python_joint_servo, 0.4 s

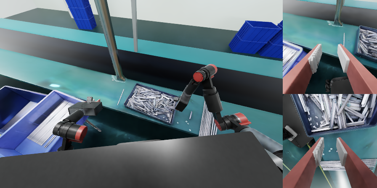R joints 136 -75 -109 -94 34 132 -25, 394 -293 144, -1 1 -100, 79 -61 -1, 24. L joints -71 -101 134 -137 40 77 -15, 469 263 191, 78 -9 -61, -10 -99 1, 30. Torso joints 567. Base. Head -6 54. Camera 106 -7 743, 58 -5 -81, -9 -100 0
right.servo_j([2.377, -1.302, -1.910, -1.639, 0.595, 2.298, -0.438])
right.gripper.move(0.024)
left.servo_j([-1.248, -1.763, 2.331, -2.394, 0.706, 1.349, -0.257])
left.gripper.move(0.030)
torso.move(0.567)
base.move(0.000, 0.000, 0.000)
head.move(-0.098, 0.947)

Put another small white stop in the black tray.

right.servo_j([2.233, -1.260, -1.930, -1.656, 0.569, 2.153, -0.459])
base.move(0.000, 0.000, 0.002)
head.move(-0.098, 0.946)
